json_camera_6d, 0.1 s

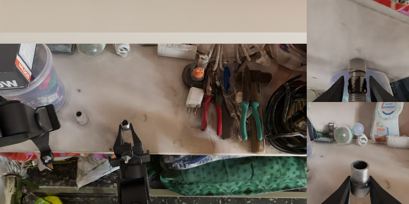R -73 71 728, -16 -89 44, 99 -15 6, 25. L -299 49 751, -14 -1 99, -95 30 -13, 35. Camera 728, -2 -44 -90
{"right": {"position": [-0.073, 0.071, 0.728], "rotation": [-0.014, -0.440, -0.898, 0.987, -0.151, 0.059], "gripper": 0.025}, "left": {"position": [-0.299, 0.049, 0.751], "rotation": [0.296, 0.954, 0.049, -0.945, 0.299, -0.128], "gripper": 0.035}}

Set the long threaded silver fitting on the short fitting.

{"right": {"position": [-0.073, 0.072, 0.728], "rotation": [-0.014, -0.440, -0.898, 0.987, -0.151, 0.059], "gripper": 0.000}, "left": {"position": [-0.299, 0.049, 0.751], "rotation": [0.295, 0.954, 0.049, -0.945, 0.299, -0.128], "gripper": 0.000}}
